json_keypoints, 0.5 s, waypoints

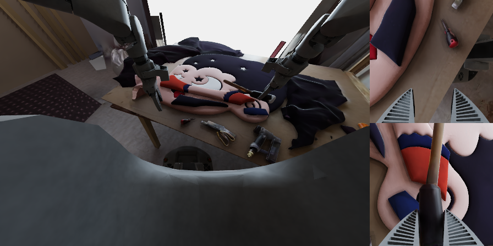R 298 -444 133, 25 -5 -97, 75 -63 22, 45. L 233 170 122, 1 -12 -99, -100 -9 1, 73. Base. Head 0 54. Camera -227 27 557, 60 0 -80, 0 -100 0
{"right": {"points": [267.9, -438.4, 248.8, 273.2, -423.3, 125.4, 322.0, -464.5, 139.9]}, "left": {"points": [232.5, 185.1, 241.4, 186.7, 166.2, 122.5, 279.8, 174.5, 122.0]}, "base": [0.0, 0.0, 0.000], "head": [-0.002, 0.939]}

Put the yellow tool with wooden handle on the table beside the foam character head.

{"right": {"points": [263.7, -346.7, 249.2, 286.4, -344.4, 131.0, 302.2, -355.9, 135.4]}, "left": {"points": [151.8, 211.0, 242.0, 103.9, 206.5, 122.5, 197.8, 204.6, 121.8]}, "head": [-0.001, 0.939]}
